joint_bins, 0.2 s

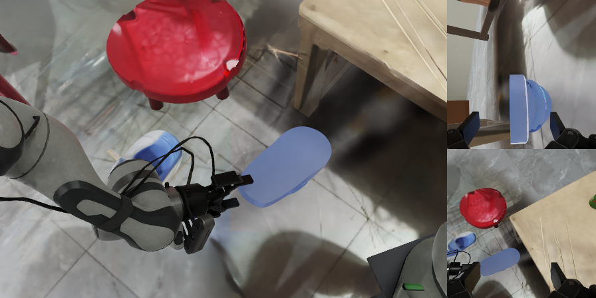R joints -4 -63 -8 -161 -1 126 -10, 348 -362 811, 47 2 -88, 0 -100 -2, 88. L joints 4 87 -25 -103 -100 141 -86, 330 -74 156, 1 -88 -47, -18 46 -87, 88. Camera 5 -4 1255, 37 -5 -93, -32 -94 -8

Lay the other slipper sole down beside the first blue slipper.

128 128 128 128 128 128 128 255 113 134 131 141 119 124 125 254
